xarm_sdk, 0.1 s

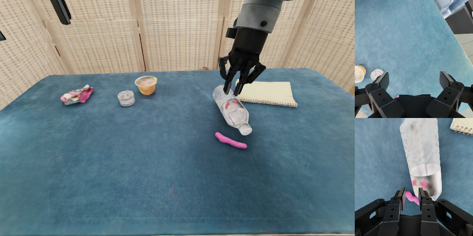R 506 -174 116, -24 20 -95, -5 -98 -19, 23. L 367 203 323, 2 -1 -100, -82 57 -2, 85. Camera 93 -17 375, 74 2 -67, 0 -100 -3
right.set_servo_cartesian([506.0, -173.8, 116.5, -168.5, 13.9, -0.2])
right.set_gripper_position(231)
left.set_servo_cartesian([366.6, 203.3, 323.2, -178.8, -0.1, -125.0])
left.set_gripper_position(849)

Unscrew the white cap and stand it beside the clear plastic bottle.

right.set_servo_cartesian([502.1, -182.7, 115.6, -173.7, 7.2, 3.3])
right.set_gripper_position(641)
left.set_servo_cartesian([366.6, 203.3, 323.1, -178.7, -0.1, -125.0])
